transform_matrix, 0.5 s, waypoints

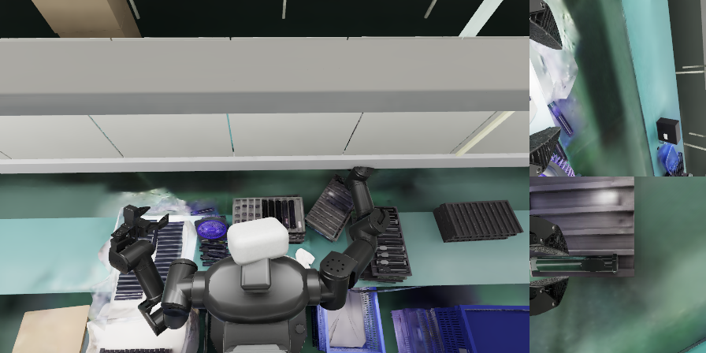R 569 -511 104, 18 -10 -98, 77 -60 20, 27. L 376 442 245, 75 -31 -58, -37 -93 1, 92. Camera -91 -12 1440, 47 -2 -88, -2 -100 1
right matrix: 0.608 0.773 0.182 0.569 0.793 -0.602 -0.095 -0.511 0.036 0.203 -0.979 0.104; gripper: 0.027
left matrix: 0.543 -0.374 0.752 0.376 -0.206 -0.927 -0.313 0.442 0.814 0.015 -0.580 0.245; gripper: 0.092

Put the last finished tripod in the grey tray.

right matrix: 0.607 0.774 0.179 0.572 0.793 -0.602 -0.090 -0.511 0.038 0.197 -0.980 0.073; gripper: 0.026
